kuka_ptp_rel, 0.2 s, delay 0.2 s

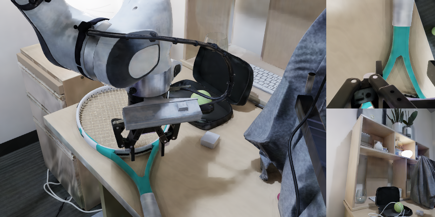R joints -51 19 35 -133 -18 147 -51, 502 -125 106, 0 2 -100, -74 67 2, 60. Camera 37 -460 604, 70 45 -55, 54 -84 0

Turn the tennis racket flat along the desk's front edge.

PTP_REL {A1 0.14, A2 -0.05, A3 -0.17, A4 -0.05, A5 0.02, A6 0.05, A7 -0.02}
GRIP(60.2)
